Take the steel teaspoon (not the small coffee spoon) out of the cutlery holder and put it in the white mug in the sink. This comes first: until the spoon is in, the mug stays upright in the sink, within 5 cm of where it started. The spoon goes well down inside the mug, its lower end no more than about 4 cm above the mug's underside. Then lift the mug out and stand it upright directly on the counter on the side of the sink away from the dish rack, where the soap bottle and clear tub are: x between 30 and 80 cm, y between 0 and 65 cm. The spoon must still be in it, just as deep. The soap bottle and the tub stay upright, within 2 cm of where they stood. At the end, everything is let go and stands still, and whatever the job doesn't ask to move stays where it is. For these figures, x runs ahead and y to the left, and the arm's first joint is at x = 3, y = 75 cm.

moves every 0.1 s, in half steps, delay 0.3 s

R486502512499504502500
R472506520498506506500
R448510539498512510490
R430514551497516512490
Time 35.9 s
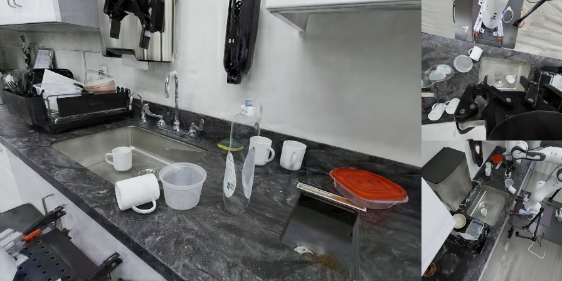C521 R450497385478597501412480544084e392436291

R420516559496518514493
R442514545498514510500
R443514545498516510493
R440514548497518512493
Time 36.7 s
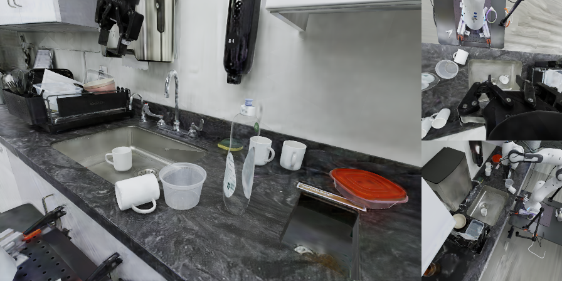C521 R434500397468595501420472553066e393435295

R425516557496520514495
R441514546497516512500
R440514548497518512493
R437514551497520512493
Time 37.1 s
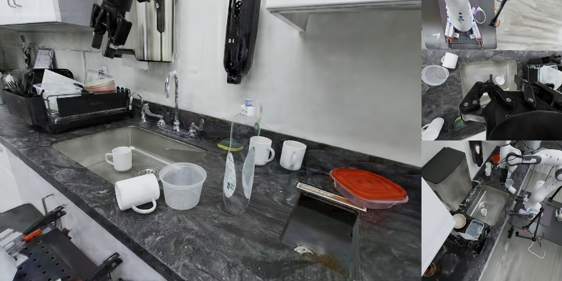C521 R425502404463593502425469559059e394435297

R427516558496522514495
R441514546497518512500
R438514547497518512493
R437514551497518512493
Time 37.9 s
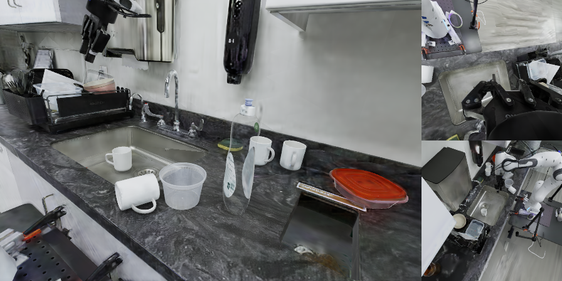C521 R406505419453588506439463570045e396434303

R427514558496522515495
R442512545495518511500
R438514547495518511493
R437512551494518513493
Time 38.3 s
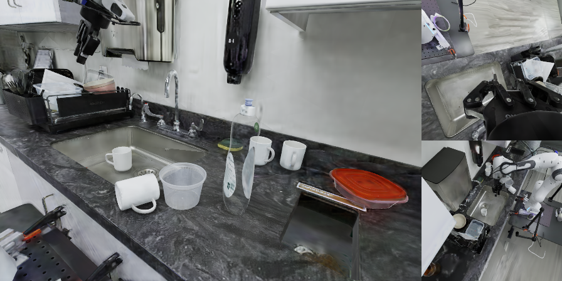C521 R396507426448585508446460574038e396434306

R427512558496520515494
R442510549495516511500
R439512550495516511493
R435510555496518514494
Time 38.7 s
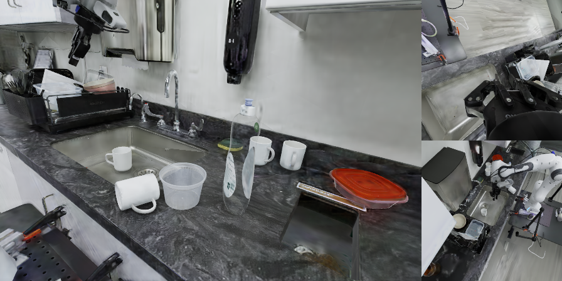C521 R387509433444582511454459579031e397434310

R427512562496520515495
R444508550495516511500
R442516549495514511494
R438518552495516511494
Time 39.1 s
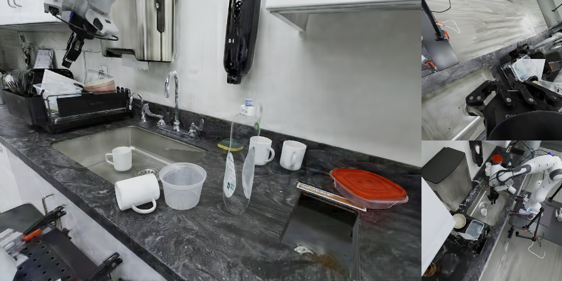C521 R377512439440579514462457582025e397434314

R428524556497516512500
R423534558495516511500
R422540556495514511500
R425542553495514511500
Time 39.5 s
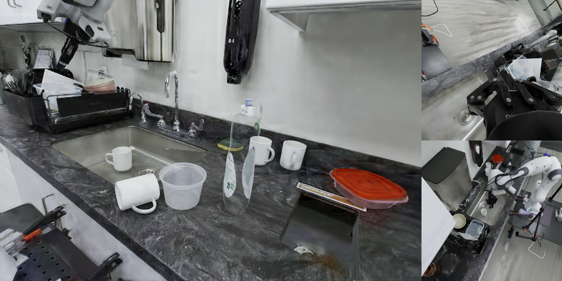C521 R368515445438576516470457585019e398434319

R434544548496510509500
R443540541497508507500
R453534534498508506500
R461528529498508506500
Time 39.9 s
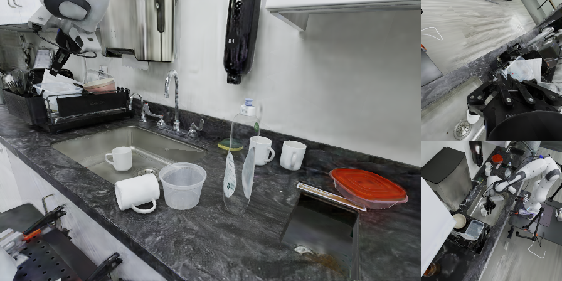C521 R357522452436574519476457587019e398435326

R467520525498506506500
R476512520498506506500
R481508518498506504495
R482508516498506504500
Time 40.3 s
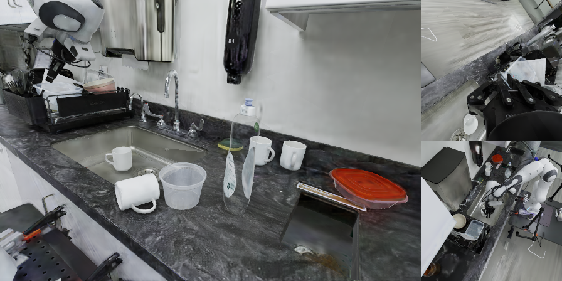C521 R350528455435573520478457588019e398436332

R483508514
R481510514
R481510514
R483508514
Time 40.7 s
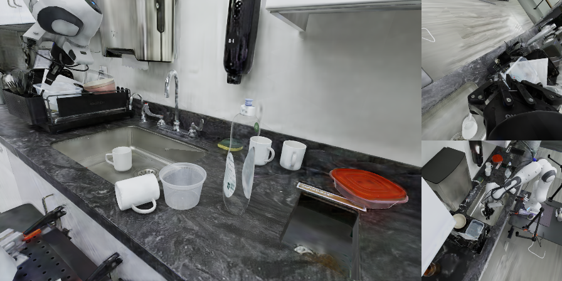C521 R348530457434573520479457588014e398437334

R486504512
R491500511
R493496510
R493494510
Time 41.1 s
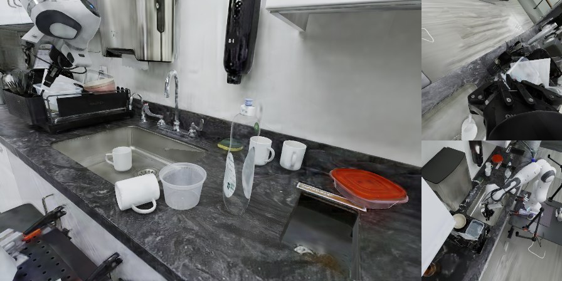C521 R346533457434573520479457588014e398438336

R494494508
R494494508
R495496507
R496498505
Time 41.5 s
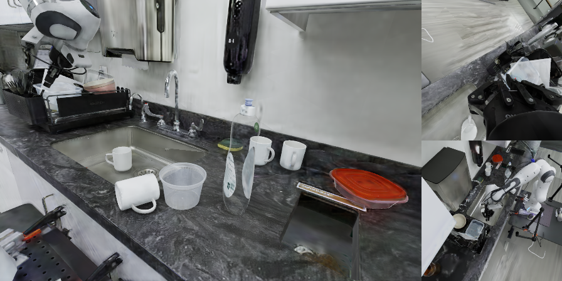C521 R346533458434573520480457588014e398438336

hold
hold
hold
hold
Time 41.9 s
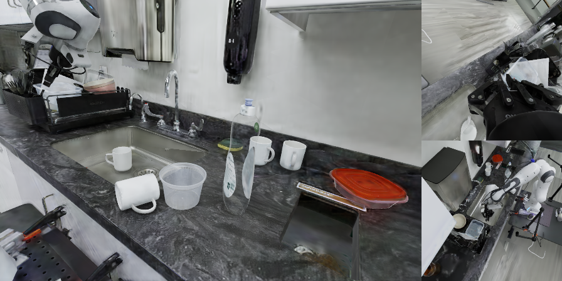C521 R345532458434572521481457588014e398438336

hold
R492508503
R482516505
R472524510
R467528512
R468526513
R478518510
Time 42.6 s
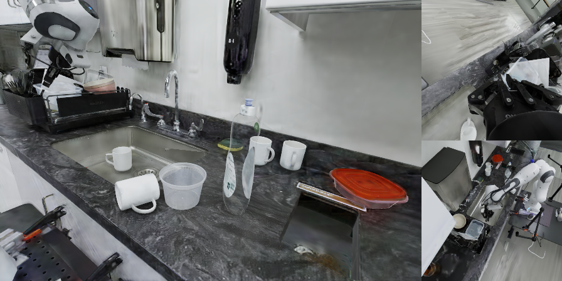C521 R344533459434572521482457589014e398438337

R484514511
R488512508
R488512508
R488512508
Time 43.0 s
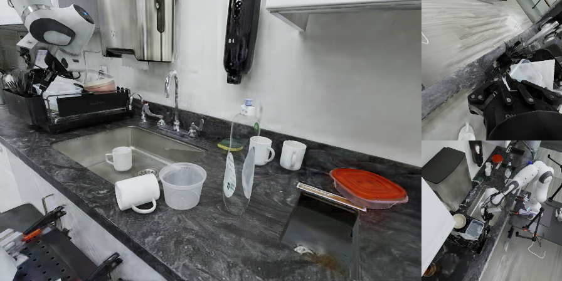C521 R339537460434572521481458589014e397439341

R486512507
R486512507
R489510506
R494508504
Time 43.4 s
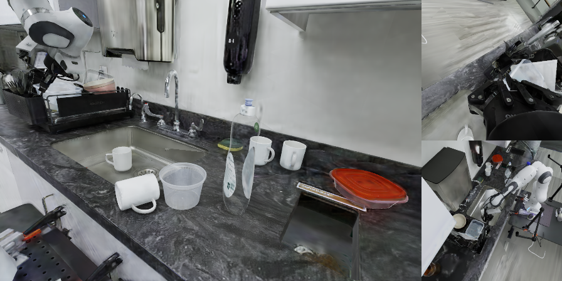C521 R337539461434572521482458589014e397440343

R497504503
R499500502502498501486
R500500500502498501486
R500500500502498501489
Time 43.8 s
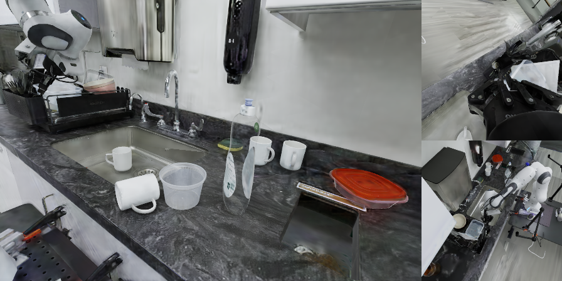C521 R336540462434572521482458589014e397441344

hold
hold
hold
hold
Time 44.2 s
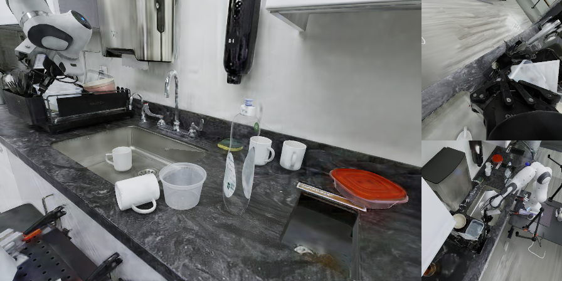C521 R336540462434572521482458589002e397441344

hold
hold
hold
hold
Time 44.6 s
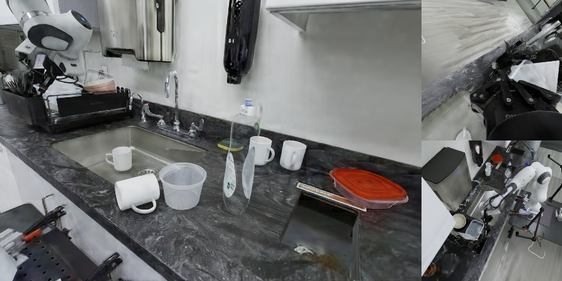C521 R336540462434572521481457588002e397441345

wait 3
R506490496
R511480494
R519466491
R525452487
R537426481
R546408474
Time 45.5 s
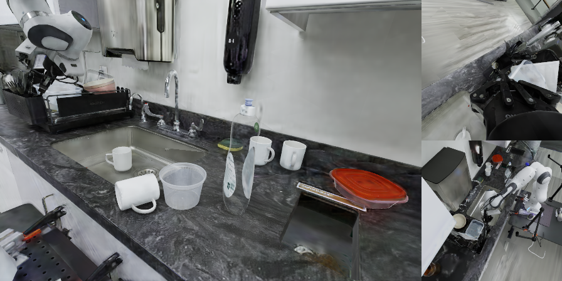C521 R336540462433572521481457588002e397441344

R554390466
R561382459498502495498
R568380453497502492498
R573380451496504489498
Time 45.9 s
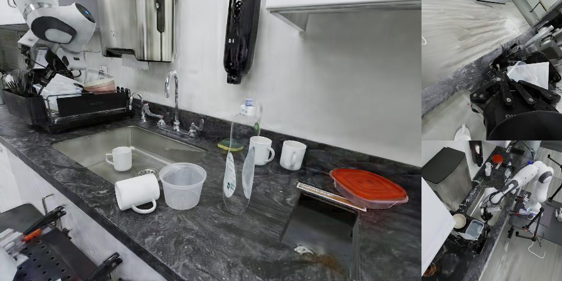C521 R339532462432570521481455588002e398439340

R585388443497506486498
R592396433497506481498
R594420429500506476498
R593442425499508471498
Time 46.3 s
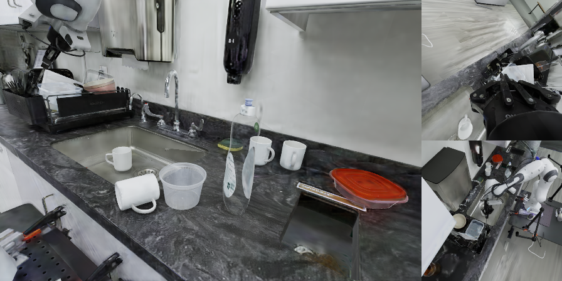C521 R347515458432570522481455587002e397436329

R583464429498508473498
R587488435498508473498
R594506443501508472498
R586516452500508476498
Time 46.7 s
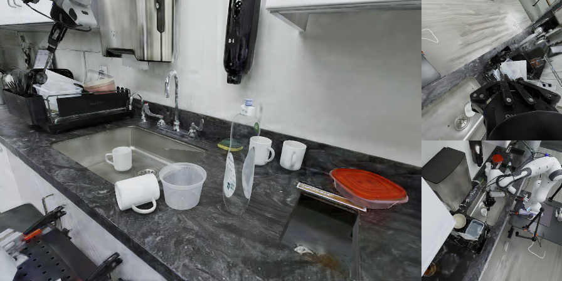C521 R360501452439575525479454586002e396434318

R586532461500508476498
R586544472501506477498
R591556480504506476498
R592564488504506476498
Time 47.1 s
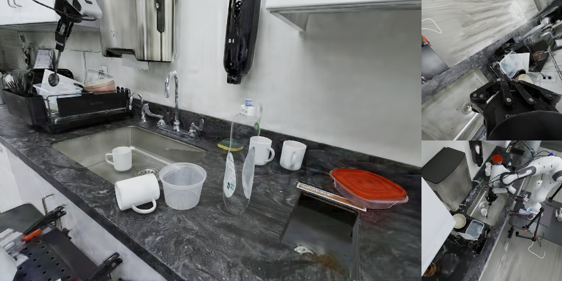C521 R371501447448581528477455586002e395434310

R591568491504506476498
R587570496503504477498
R564550497503502482498
R564552499503502484498
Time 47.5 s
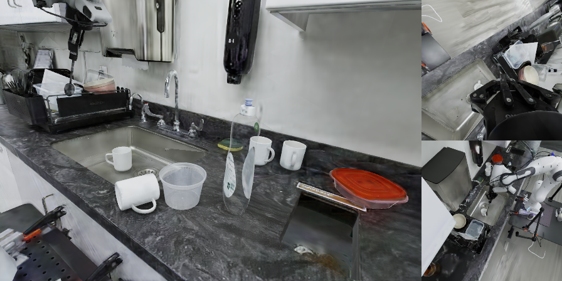C521 R382508446455584530475456586002e395434309

R569556501503504482498
R579564504502504479498
R563550501501502483498
R560554502503502484498
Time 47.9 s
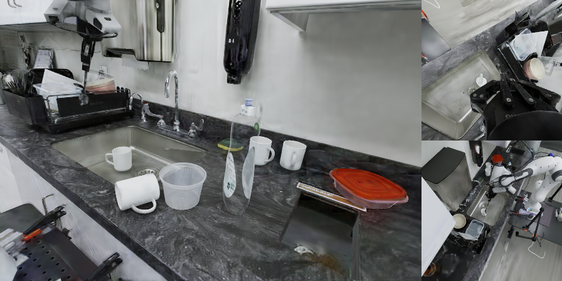C521 R391516447461586532474456586002e395434311

R564560504503502484498
R568568503503502482498
R568578503502502481498
R566584504501500483498
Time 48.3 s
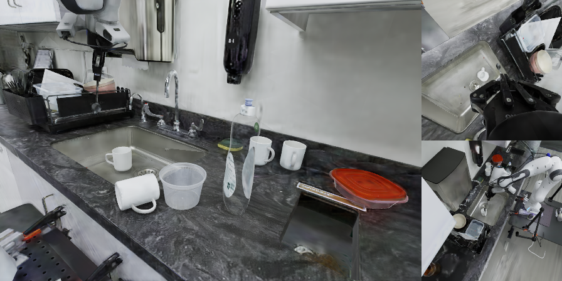C521 R400524448467588534473457586002e397434314

R559580504501500483498
R550576504502500486498
R542568503501500487498
R532558501501500492498
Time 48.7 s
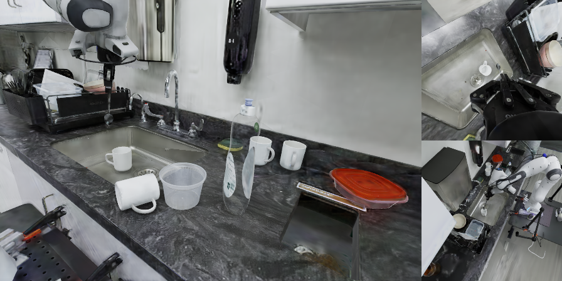C521 R408536449472589536472457586002e399434319

R526546500501500494498
R521536502502500494498
R515524500
R511520500
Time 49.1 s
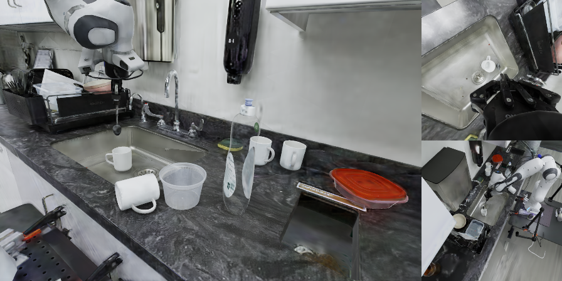C521 R413546450476590536470458586002e402435326

R509516499
R507516499
R507516499
R507518499
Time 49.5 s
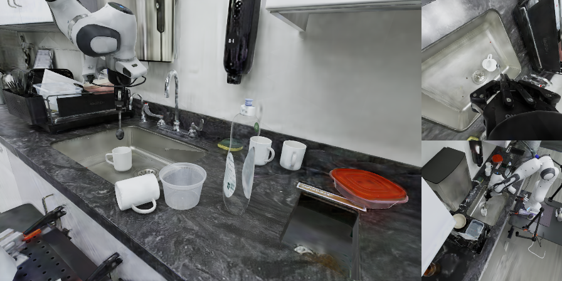C521 R415551451477590536470458586002e403436329

R505514498
R505508498
R503504497
R503500497
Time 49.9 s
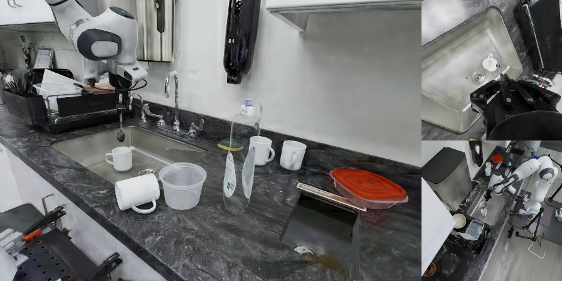C521 R416553451477590536470458586002e404436331

R502498496
R502496496
R502498496
R500498496
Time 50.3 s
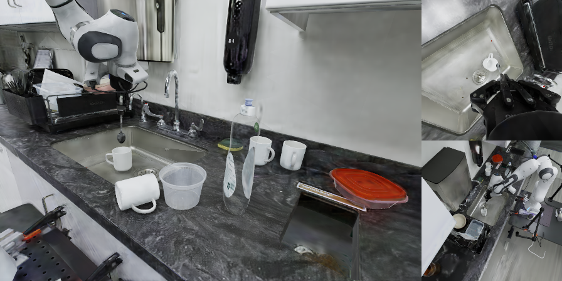C521 R416555451477590536470458586002e404436331

R498496495
R498496495
R500494496
R500494496
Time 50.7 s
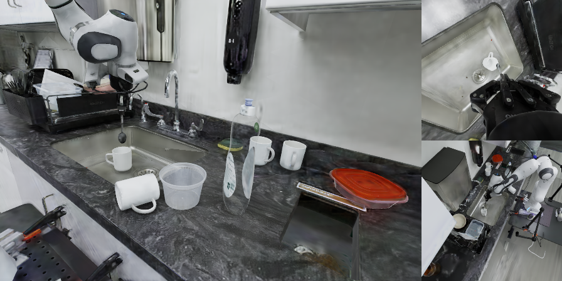C521 R416555451478590537470458586002e404436331

R501496498
hold
hold
hold
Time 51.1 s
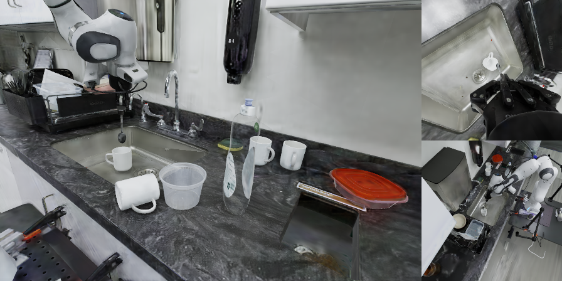C521 R416554451478590537469458585002e404436331

hold
R500518500
R498534499
R498558504
R499578508
R498592514
R497596516
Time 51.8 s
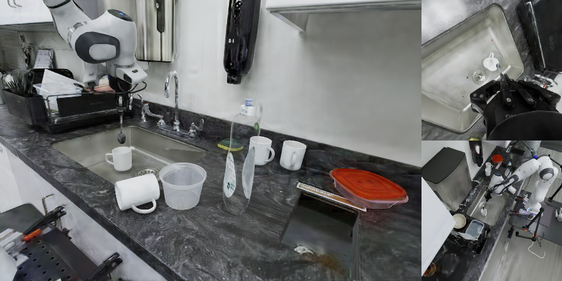C521 R416556450478590537470458585002e404436331

R497574518
R496564520
R496552524
R497546527
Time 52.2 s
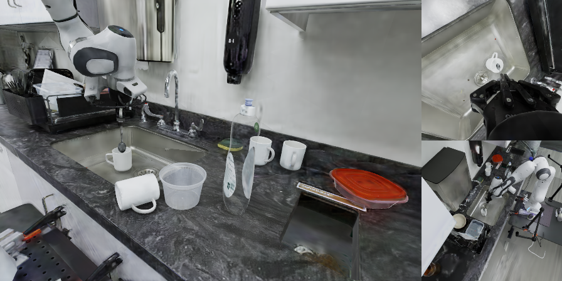C521 R416567449478591536470458586002e406438337

R497542527
R497534527
R498530525
R498528525
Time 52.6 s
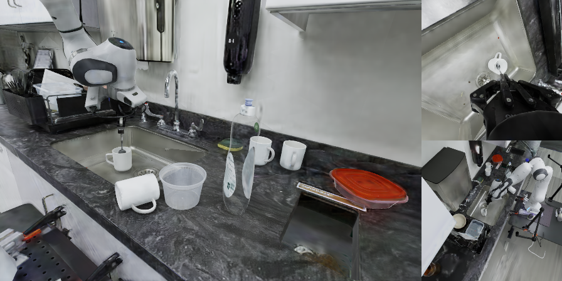C521 R416574449479591536469459586002e407440343

R497528523
R497528523
R497528523
R499524522
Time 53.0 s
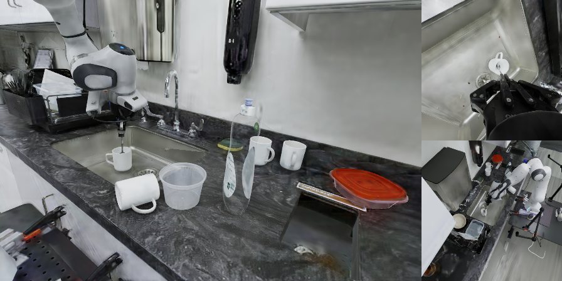C521 R415577450479591536469459586002e408442346

R499518522
R499514522
R500510520
R500510520
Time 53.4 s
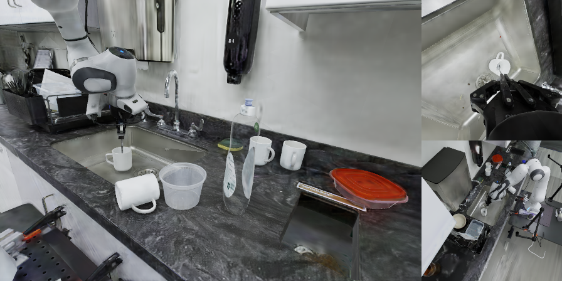C521 R415580450479591536469459586002e409443348

R500508520
R501510518
R502508512
R501506507
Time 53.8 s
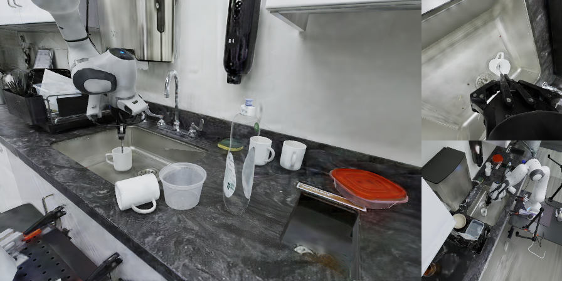C521 R415580451479591536469459586002e409443348

hold
hold
R499496497
R499496497
